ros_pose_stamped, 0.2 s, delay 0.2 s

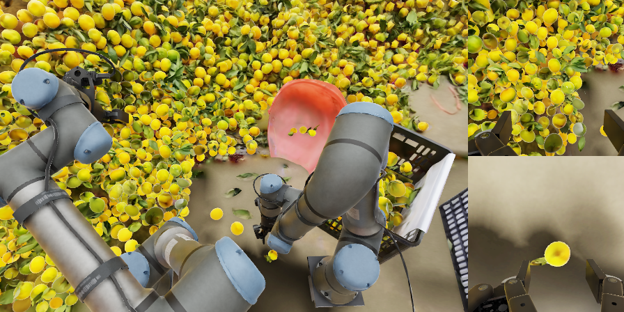R 174 -128 97, -36 -6 -93, 16 -99 0, 56. L 378 376 609, 47 -2 -88, 0 -100 2, 87. Camera -159 30 1239, 55 -2 -84, -3 -100 0
right_pose: {position: {x: 0.1741, y: -0.1280, z: 0.0968}, orientation: {x: 0.979, y: 0.079, z: -0.186, w: 0.016}}
right_gripper: {position: 0.0561}
left_pose: {position: {x: 0.3778, y: 0.3764, z: 0.6086}, orientation: {x: 0.970, y: 0.001, z: 0.241, w: 0.011}}
left_gripper: {position: 0.0871}

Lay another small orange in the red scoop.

right_pose: {position: {x: 0.1598, y: -0.1348, z: 0.0978}, orientation: {x: 0.977, y: 0.092, z: -0.189, w: 0.018}}
right_gripper: {position: 0.0556}
